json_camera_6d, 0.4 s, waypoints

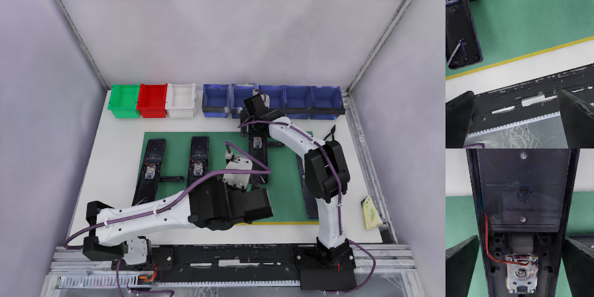R 138 -67 1073, 4 -11 99, 100 1 -4, 85. L 16 146 714, 13 -12 98, 97 23 -10, 85. Camera 972, 1 -48 -88
{"right": {"position": [0.138, -0.067, 1.073], "rotation": [0.003, -0.994, -0.111, 0.999, 0.007, -0.037], "gripper": 0.085}, "left": {"position": [0.016, 0.146, 0.714], "rotation": [0.219, -0.965, -0.146, 0.968, 0.234, -0.095], "gripper": 0.085}}

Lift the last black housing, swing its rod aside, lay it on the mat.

{"right": {"position": [0.140, -0.063, 1.076], "rotation": [-0.003, -0.995, -0.095, 0.999, 0.002, -0.048], "gripper": 0.085}, "left": {"position": [0.012, 0.144, 0.712], "rotation": [0.220, -0.963, -0.159, 0.968, 0.235, -0.084], "gripper": 0.085}}
